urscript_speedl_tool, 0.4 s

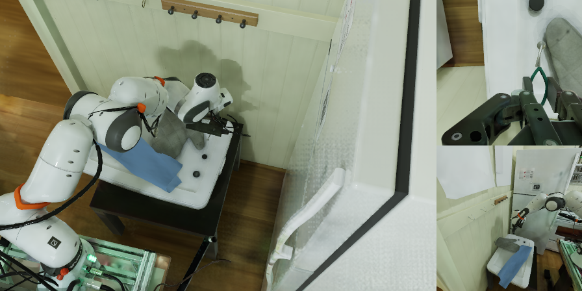R -38 1518 831, 4 100 3, -95 3 30, 21. Camera 1757, -1 90 44, 100 1 0

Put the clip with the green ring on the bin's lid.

speedl(in_tool([-0.007, 0.004, 0.098, 0.01, 0.00, 0.00]), a=5)
rq_move(254)
